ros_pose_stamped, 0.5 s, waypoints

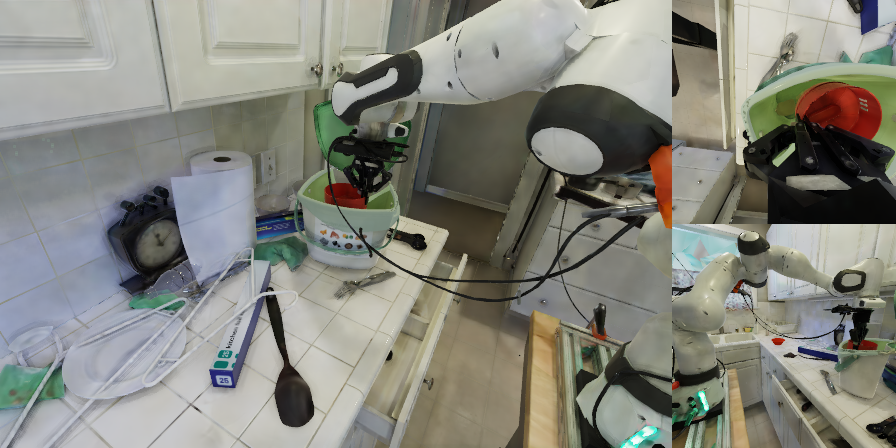R 616 -176 207, -3 1 -100, 99 15 -3, 5. Camera 313 559 586, 40 -77 -50, -86 -50 7
pose: {position: {x: 0.6163, y: -0.1763, z: 0.2068}, orientation: {x: -0.652, y: -0.758, z: 0.006, w: 0.018}}
gripper: {position: 0.0052}

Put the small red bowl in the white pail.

pose: {position: {x: 0.6240, y: -0.1853, z: 0.1155}, orientation: {x: -0.647, y: -0.762, z: 0.002, w: 0.000}}
gripper: {position: 0.0000}
